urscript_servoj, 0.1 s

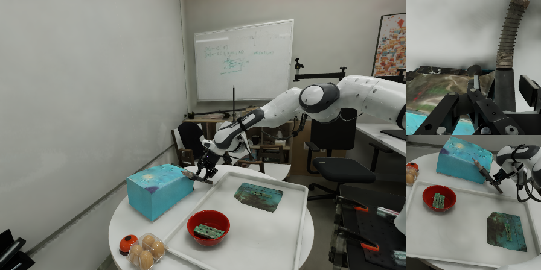R joints -26 73 27 -65 3 153 -95, 831 -74 76, 41 32 -85, -88 37 -29, 54. Camera 302 740 590, 50 -82 -27, -86 -51 -5
servoj([-0.4602, 1.2658, 0.4713, -1.1356, 0.0569, 2.6724, -1.6558])
rq_move(98)

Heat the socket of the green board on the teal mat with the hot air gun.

servoj([-0.4302, 1.2980, 0.4541, -1.0861, 0.0332, 2.6406, -1.6692])
